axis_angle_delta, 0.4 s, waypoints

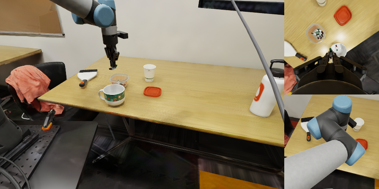R 458 -323 216, 1 0 -100, -78 -62 0, 10. Camera -357 -517 518, 85 4 -52, 4 -100 0

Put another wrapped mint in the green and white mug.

position: -3.2 -0.8 -9.1; rotation: 0.76 0.65 0.00 0.1; gripper: 0.0
